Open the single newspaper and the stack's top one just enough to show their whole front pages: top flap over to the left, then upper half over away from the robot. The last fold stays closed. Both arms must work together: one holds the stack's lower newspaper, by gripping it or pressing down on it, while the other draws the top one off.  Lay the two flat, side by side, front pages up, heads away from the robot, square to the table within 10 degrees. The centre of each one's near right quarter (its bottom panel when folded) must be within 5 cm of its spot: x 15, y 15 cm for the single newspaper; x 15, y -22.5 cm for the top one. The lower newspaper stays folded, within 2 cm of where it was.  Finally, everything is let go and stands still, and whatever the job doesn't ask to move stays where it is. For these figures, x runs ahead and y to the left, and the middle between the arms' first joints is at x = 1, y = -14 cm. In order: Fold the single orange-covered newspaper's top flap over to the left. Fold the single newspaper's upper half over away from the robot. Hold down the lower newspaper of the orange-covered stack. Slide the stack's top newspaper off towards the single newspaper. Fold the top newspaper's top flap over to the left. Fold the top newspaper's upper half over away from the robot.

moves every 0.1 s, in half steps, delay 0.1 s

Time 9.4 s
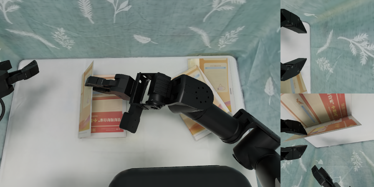C574 R453650303416549525453413514032e581643248 L403638318500571571600500499079e378608196

R456482506503496514500
R454490506502496508500
R438490507502494510500e468484536
R450490504502494508500e478482533
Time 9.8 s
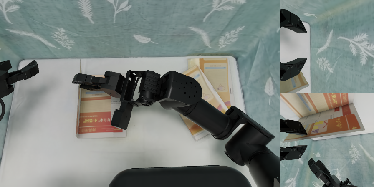C574 R442647304411540522461408510032e575642251 L403638318500571571600500499079e378608196

R452500506502494506500
R436504509502494508500
R450504504502496506500
R452510504500496502500e472476533
